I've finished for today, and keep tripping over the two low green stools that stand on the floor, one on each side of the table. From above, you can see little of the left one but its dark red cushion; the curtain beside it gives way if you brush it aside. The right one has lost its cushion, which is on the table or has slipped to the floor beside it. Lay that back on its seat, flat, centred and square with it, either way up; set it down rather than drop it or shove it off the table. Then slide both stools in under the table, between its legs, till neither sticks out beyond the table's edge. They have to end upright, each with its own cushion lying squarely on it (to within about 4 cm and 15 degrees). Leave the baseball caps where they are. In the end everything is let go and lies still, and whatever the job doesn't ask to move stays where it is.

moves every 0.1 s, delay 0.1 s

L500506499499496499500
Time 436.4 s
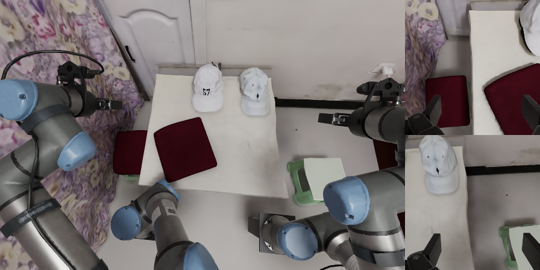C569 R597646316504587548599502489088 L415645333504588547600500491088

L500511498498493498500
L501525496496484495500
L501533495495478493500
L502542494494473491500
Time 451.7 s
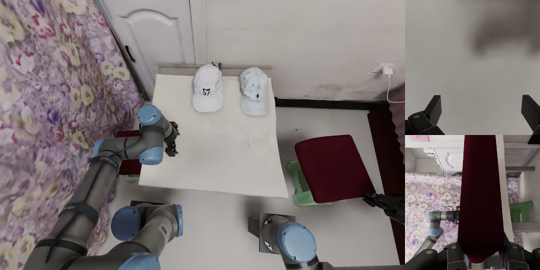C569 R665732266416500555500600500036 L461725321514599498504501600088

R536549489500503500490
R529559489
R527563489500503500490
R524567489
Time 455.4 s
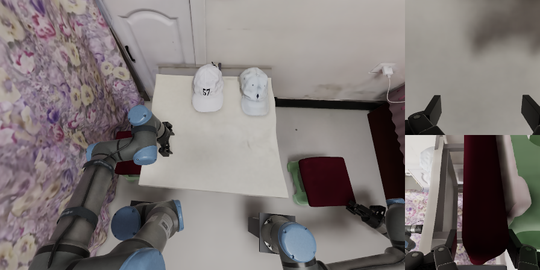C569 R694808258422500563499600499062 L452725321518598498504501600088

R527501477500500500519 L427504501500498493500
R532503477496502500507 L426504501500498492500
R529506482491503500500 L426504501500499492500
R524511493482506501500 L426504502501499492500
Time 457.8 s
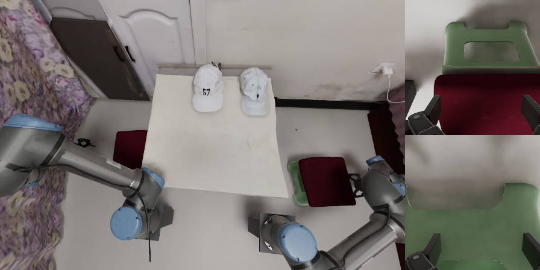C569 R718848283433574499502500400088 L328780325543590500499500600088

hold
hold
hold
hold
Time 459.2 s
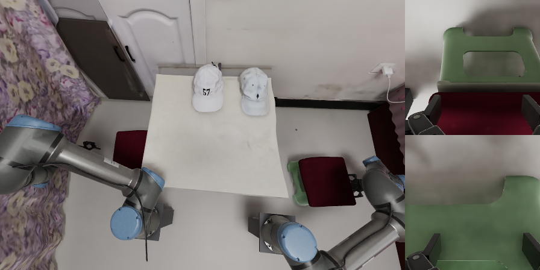C569 R712849282431573498503499400088 L328796325543590500499500600088

R463498497501508514500 L500576500
R459499496501510516500 L500576499
R456500497501511518500 L499576499
R457501499502510518500 L500576499
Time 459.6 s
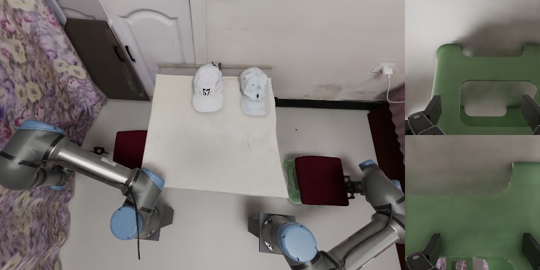C569 R699848281420560506493500400088 L328824325543590500499500600088

R457501500502510517500 L501571500
R458500501503511517500 L503567499500501500500
R457500503502511513500 L510545500
R458500505503511510500 L516527500
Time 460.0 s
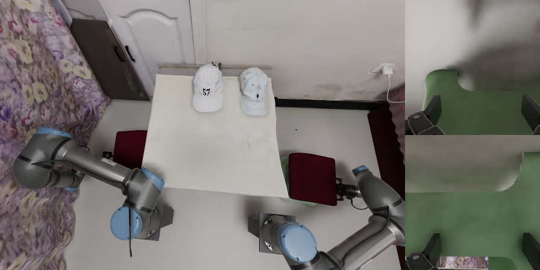C569 R684849282411541519480500402088 L328850325543590500500500600088

R457500506502511506500 L522508500
R460498509502511506500 L524504500
R464498509501510505500 L526500500
R469498510502508504500 L524498501500499500500
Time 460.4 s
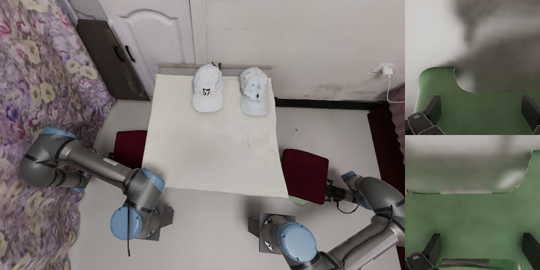C569 R668849284411532532466500406088 L336854324543590500500500600088

R479498507501506502500 L526498500500496500500
R486498506501504502500 L528498500500494499500
R495498503 L527499499501494498500
R498499502 L523499500501494498500
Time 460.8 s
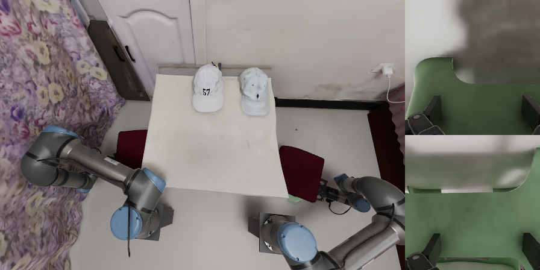C569 R660849286412528539459500409088 L346854324544590502495500600088

L516499500500496499500
L511499500500497500500
L506499500
L503499500
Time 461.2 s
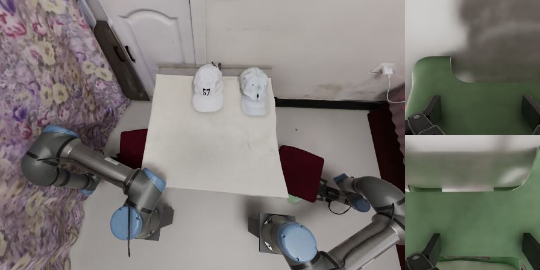C569 R660848286412528539459500409088 L352854324545589504491500600088

hold
hold
hold
hold
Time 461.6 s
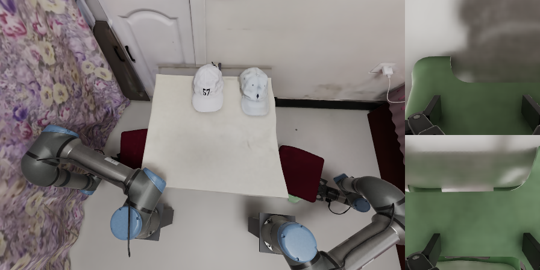C569 R660848286412528539459500409088 L352854324545589504491500600088

hold
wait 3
R497500501 L502500500
R494499502500502500500 L504500499500499499500
R486499504500504500500 L511500498500497499500
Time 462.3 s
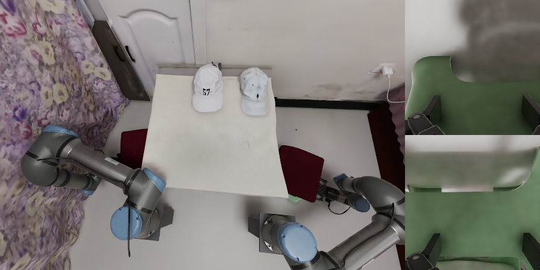C569 R659849286412528540459500409088 L352854324545589505490500600088

R482497506500506499500 L517499497500496499500
R477497508500507499500 L521499496500495499500
R476498508500508500500 L522500497500494498500
R477499511500507500500 L522500499500494498500
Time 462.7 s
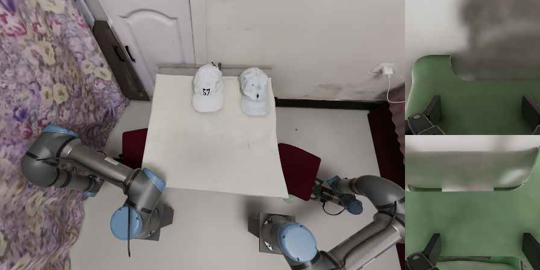C569 R651848288416528546452500412088 L358853323545589507485500599088

R479499514500506500500 L523501500500494498500
R481498524500504499500 L520501505500496499500
R482498531 L519501510
R483498536 L519501517500499498500
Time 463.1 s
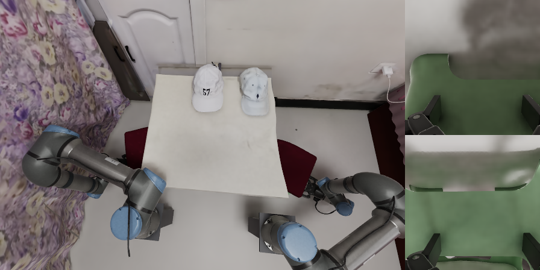C569 R643848295419528552446500416088 L365853324546588510478500598088

R483499537500499500500 L522501520
R482500536500496501500 L523501523500500497500
R481500536500493501500 L524500524
R478500533500492500500 L524500526500502498500
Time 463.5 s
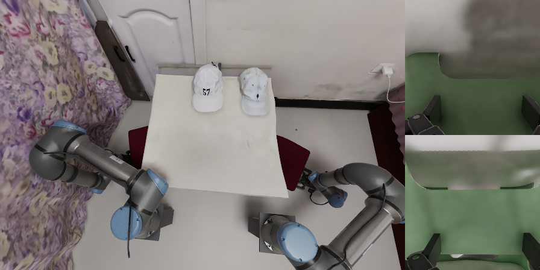C569 R636848308418528550448500414088 L372853332548587511478500597088

R473500530500492500500 L524501526500503498500
R469500527500492500500 L525501524500504498500
R468500526500492500500 L527501520500505498500
R467501525500492499500 L531500516500506497500
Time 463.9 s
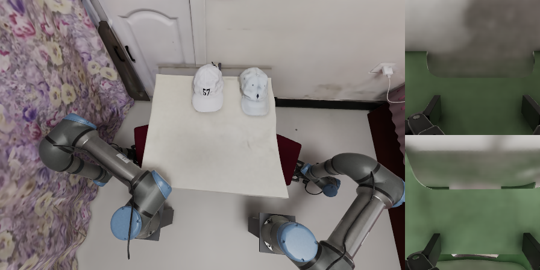C569 R626848319413528541458500409088 L380853341550586509481500598088

R467501523500492500500 L532501513500506497500
R465500521500491500500 L534501511500506497500
R466500521500491500500 L535501511500506498500
R465500521500491500500 L535500510500507497500
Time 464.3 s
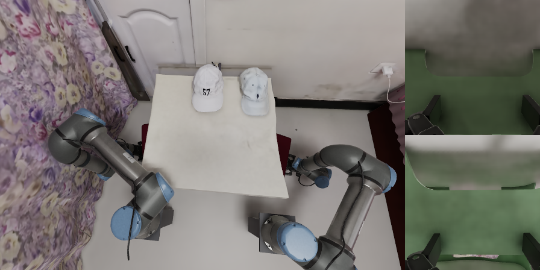C569 R614848327409528531468500405088 L391852346553585506489500599088

R465500521500492500500 L535500509500507497500
R463500519500492500500 L535501507500507497500
R463500518500492500500 L535501507500506498500
R463500516499492500500 L535501506500506498500
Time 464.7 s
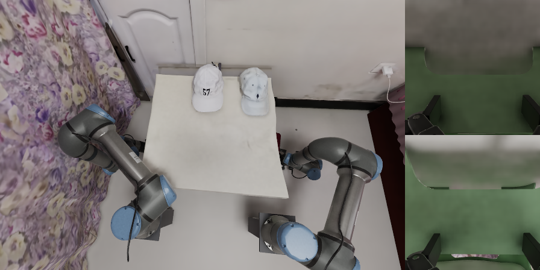C569 R600848334406528521478500402088 L404852350556583502497500600088

R463500516500492500500 L535500506500507498500
R462500514500492500500 L536500504499507497500
R461501513500493500500 L536500503499506497500
R465501509500496500500 L532501501499504498500
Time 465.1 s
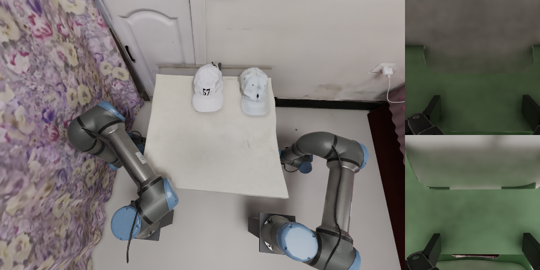C569 R586848340405528511488500401088 L416852352558582497506500600088

R468500506 L530501499500503498500
R477500502 L521501498
R484500501 L515501497
R494500501 L507501498
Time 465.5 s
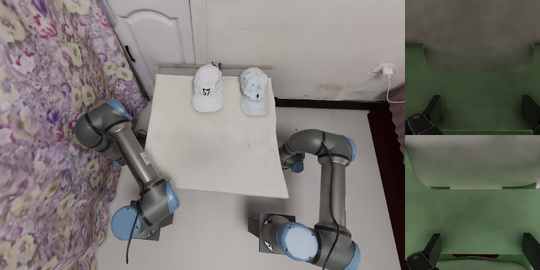C569 R576848342404528509491500400088 L425851353559580495509500600088

R498500500 L505501498
L502501498
L501502498
L501502498
